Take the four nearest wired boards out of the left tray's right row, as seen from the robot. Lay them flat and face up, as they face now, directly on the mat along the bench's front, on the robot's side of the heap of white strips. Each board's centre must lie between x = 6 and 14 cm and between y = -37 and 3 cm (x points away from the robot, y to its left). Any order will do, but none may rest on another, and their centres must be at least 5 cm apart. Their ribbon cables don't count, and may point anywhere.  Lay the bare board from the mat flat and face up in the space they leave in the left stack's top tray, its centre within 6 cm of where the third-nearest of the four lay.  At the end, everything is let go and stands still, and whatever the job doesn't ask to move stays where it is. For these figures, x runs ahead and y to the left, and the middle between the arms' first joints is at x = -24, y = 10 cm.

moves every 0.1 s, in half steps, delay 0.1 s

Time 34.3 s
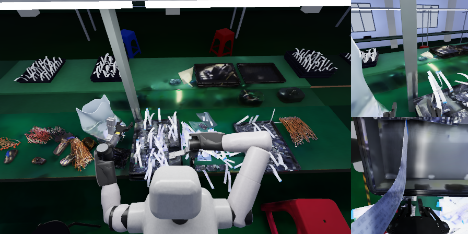C551 R524759358500600499498501600015e587651332 L417721419523525594597503475071e415746288

R534448587513520506500e534498479
R545474597512526507500
R547486600512522507500
R551492605509522506500
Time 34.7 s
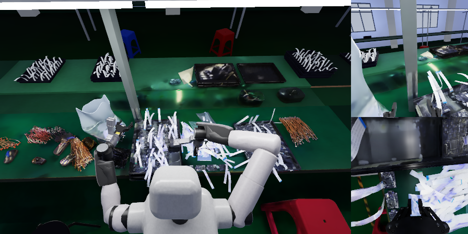C551 R531749375497600506510494599015e591649328 L417721419523525594597503475071e415746288

R550494601509522506500e519536507
R551496603510524505500e519544511
R548500598508526509500
R549506599508524509500
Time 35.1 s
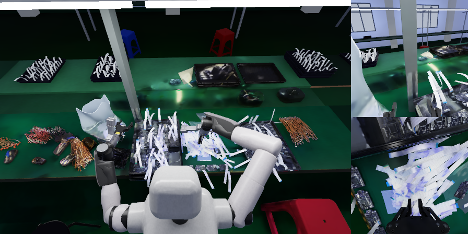C551 R541748396495599514525487596015e594654330 L417721419523525594597503475071e415746288

R550510601509524506500
R548520598505518504500
R545528597501512502500e462550541
R546534591499512498500e454558543
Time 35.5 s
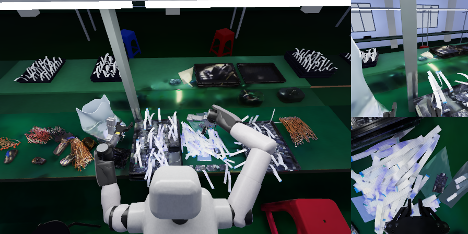C551 R551750416493598520538484591015e590661334 L417721419523525594597503475071e415746288

R537540583498512501500
R525532558500508500500
R519524538500506500500
R508512516
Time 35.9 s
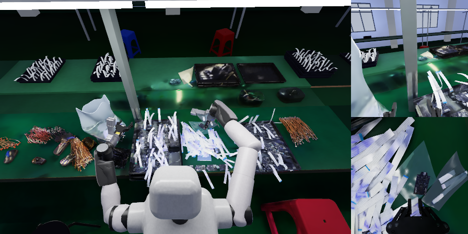C551 R558755430494598521544484588015e582670341 L417721419523525594597503475071e415746288

R503506505
hold
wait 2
R497510502499506498500
R493518507497510499500
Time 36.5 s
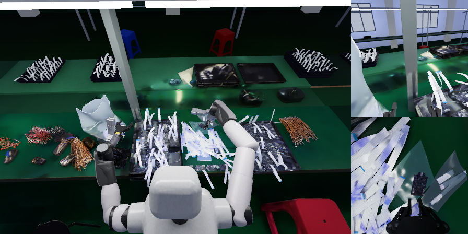C551 R559756432494598521545484588015e580672342 L417721419523525594597503475071e415746288

R488526510498516501500
R487532513499520503500
R489532509498512501500
R493530504
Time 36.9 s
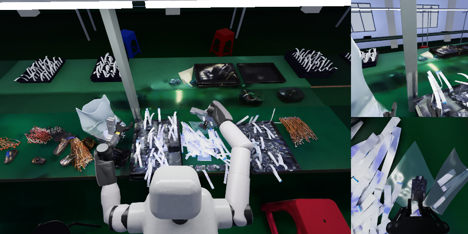C551 R557761434496598520555485582015e575677345 L417721419523525594597503475071e415746288

R497528502
R499526503
R498516501
R498506501
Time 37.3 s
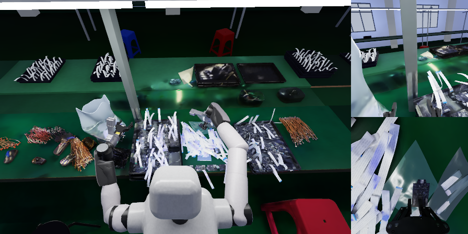C551 R556767435497598519555486582015e572680346 L417721419523525594597503475071e415746288

hold
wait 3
R497502499
R499506498
R500508500
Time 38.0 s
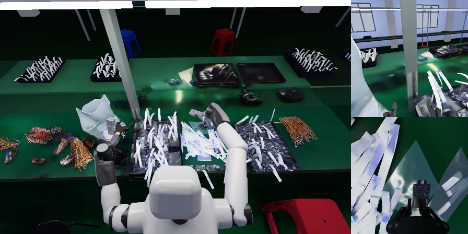C551 R556767435497598519556486582015e572681346 L417721419523525594597503475071e415746288

R500508500
R500506500
R500506500
R500508500
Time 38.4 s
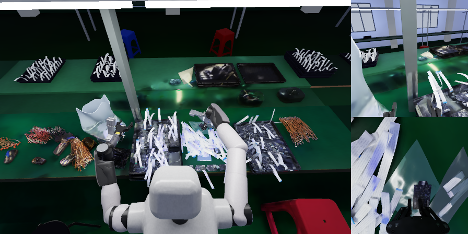C551 R556768435497598519556486582015e572682346 L417721419523525594597503475071e415746288

R500500500
hold
hold
hold
R500502500500500500494
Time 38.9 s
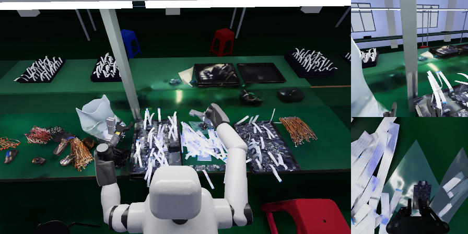C551 R556768435496598520556486582015e572682346 L417721419523525594597503475071e415746288

R500502500500500500494
R500502500500500500486
R500502500500500500490
R501502502500500500495
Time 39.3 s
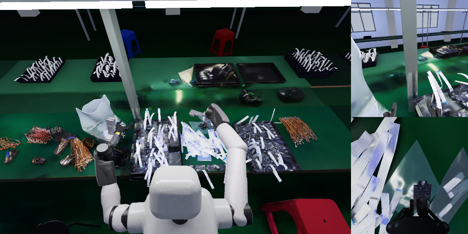C551 R556769435496598520556486582006e572682346 L417721419523525594597503475071e415746288

R501502502500500500495
R500502500500500500495
hold
hold
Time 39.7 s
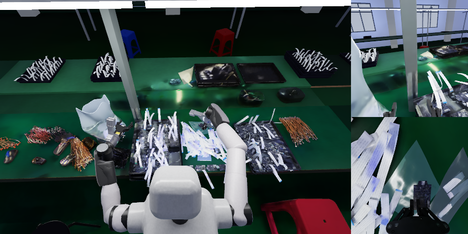C551 R556769435496598520556486582005e571682346 L417721419523525594597503475071e415746288

hold
R501480497500498500495
R501460494500494500495
R500420493500488500495
R496394490500484500495
R485400484503478501495
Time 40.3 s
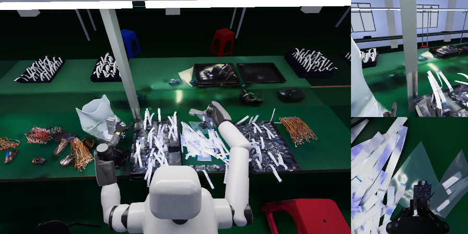C551 R555760432495598517550487586005e575676345 L417721419523525594597503475071e415746288

R476422473503472501495
R472450468500466500495
R476464473500462500495
R472476468497462499495
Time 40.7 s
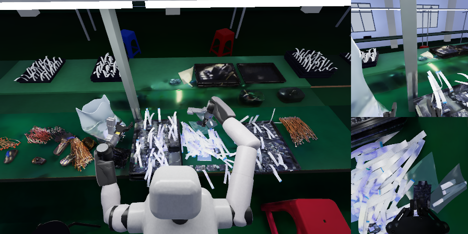C551 R550747427491598516530487594005e579665341 L417721419523525594597503475071e415746288

R466478462497462499495
R460480459498460501495e517484489
R461480458498460501495e516484488
R459480458498462501495
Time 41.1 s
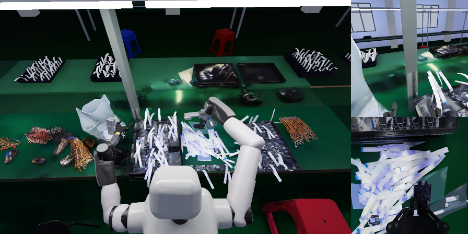C551 R543745418488599511502490599005e582661339 L417721419523525594597503475071e415746288

R459478458500462500495
R459478458498462501495
R459478458498460501495
R460480459500460500495
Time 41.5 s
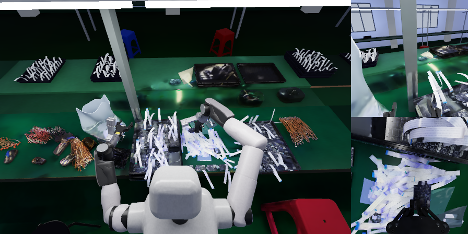C551 R536742410485599505478491597005e583659338 L417721419523525594597503475071e415746288

R459482458499460498495
R460482459497460499495
R459484462498460501495
R457486459500462500495
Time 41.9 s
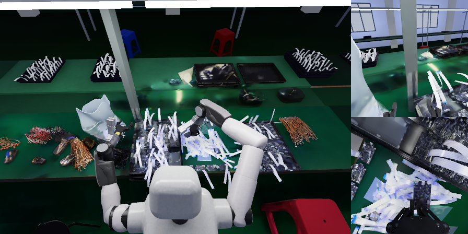C551 R527739400485599498448493585005e581656337 L417721419523525594597503475071e415746288

R454486454499460498495e476470496
R453488452499460498495e471466495
R459490455502460496495
R458492453501460497495
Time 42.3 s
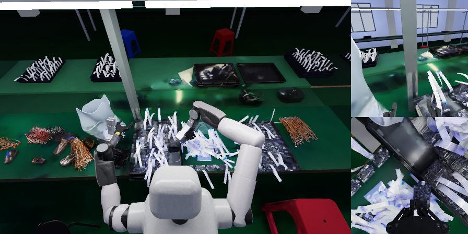C551 R518738390486599493427495568005e578652337 L417721419523525594597503475071e415746288

R457492454501460497495
R457492454501460497495
R455494452499460498495e462472496
R457494454499460498495e456470495
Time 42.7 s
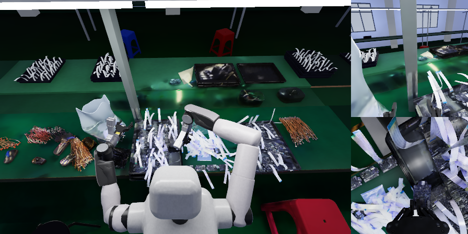C551 R510737380490599489410496544005e573649337 L417721419523525594597503475071e415746288

R463494457502460496495
R471498469502462496495
R476500477501464497495
R478522481499476498495e468494502
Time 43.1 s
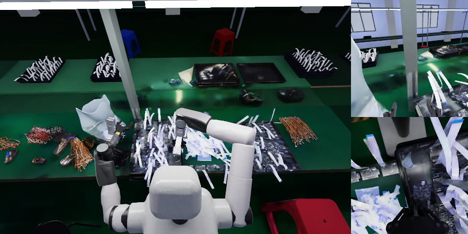C551 R503737372496599487402498518005e566646337 L417721419523525594597503475071e415746288

R477542479500488500495e470500505
R492546488502492499495
R500542496500494500495
R502534499
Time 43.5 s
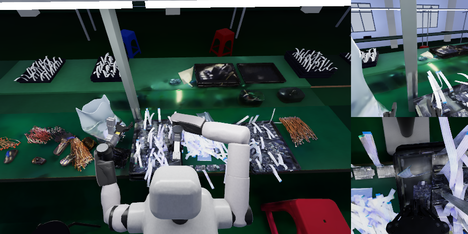C551 R500745369497599487400498508005e562647338 L417721419523525594597503475071e415746288

R500526500
R498520501
R499520503
R499512503
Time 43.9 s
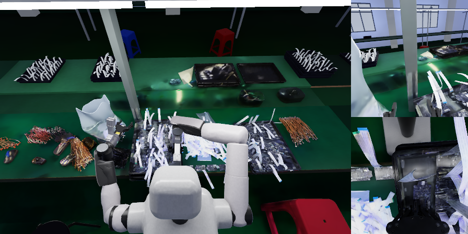C551 R500750369497599486400498507005e562649339 L417721419523525594597503475071e415746288

R499504503
hold
hold
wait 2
R501498502500500500514
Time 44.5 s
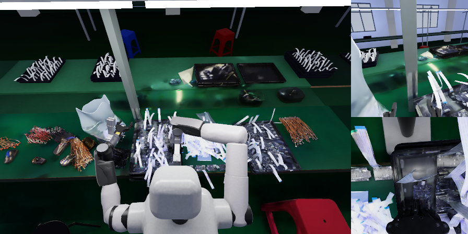C551 R500751369497599486400498507004e561650340 L417721419523525594597503475071e415746288

R500498500500500500506
R500494500500500500511
R499490498500500500505
R500472500500500500505
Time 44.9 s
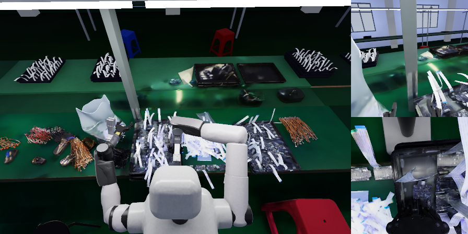C551 R500751369497599486400498508010e561650340 L417721419523525594597503475071e415746288

R500456500
R504424507503500501516
R511400510503500501516
R515390516503498501539
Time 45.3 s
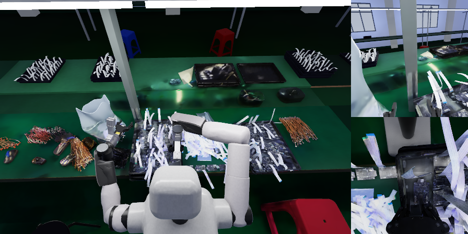C551 R501741369498599485400499508024e563646337 L417721419523525594597503475071e415746288

R522394519503500501531
R518420517503500501530
R511444514504500502515e492462472
R503472505501500502508e487470480
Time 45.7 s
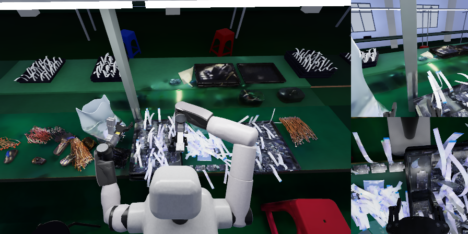C551 R504723371497599485400498507065e565640333 L417721419523525594597503475071e415746288

R506486506
R503496501
hold
hold
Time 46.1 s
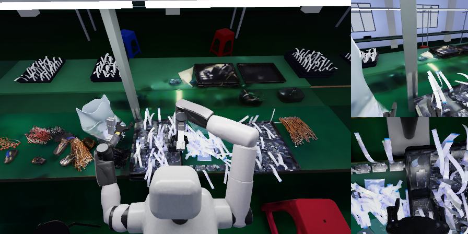C551 R505721372497599486400498508069e564637330 L417721419523525594597503475071e415746288

hold
hold
hold
hold
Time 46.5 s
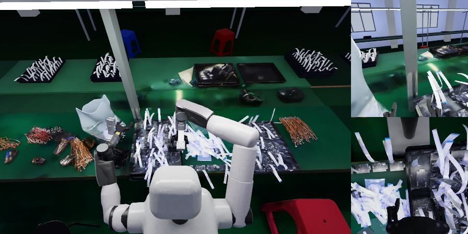C551 R505721372497599486400498508069e564636330 L417721419523525594597503475071e415746288

hold
hold
hold
hold
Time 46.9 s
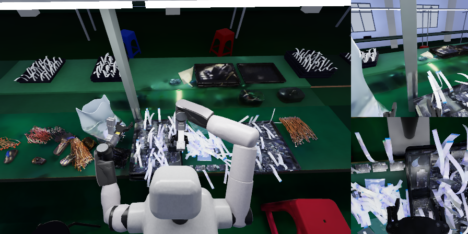C551 R505721372497599486400498507069e564636330 L417721419523525594597503475071e415746288

hold
hold
hold
hold
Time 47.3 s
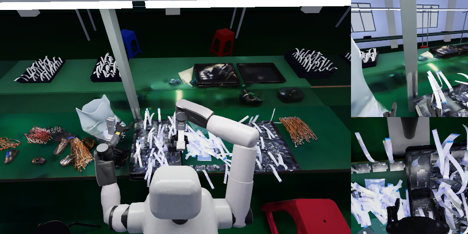C551 R505721372497599486400498507069e564636330 L417721419523525594597503475071e415746288

done
